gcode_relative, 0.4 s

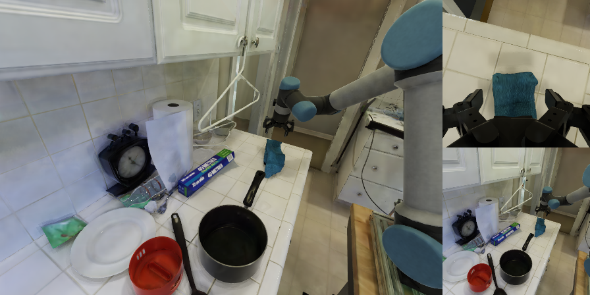R 544 -400 107, 8 -32 -94, -97 -26 0, 85. Camera 387 527 530, 39 -77 -51, -87 -48 7

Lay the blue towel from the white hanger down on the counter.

G91 G1 X-1.6 Y6.3 Z18.5 A0.0 B0.0 C0.0 S85.0
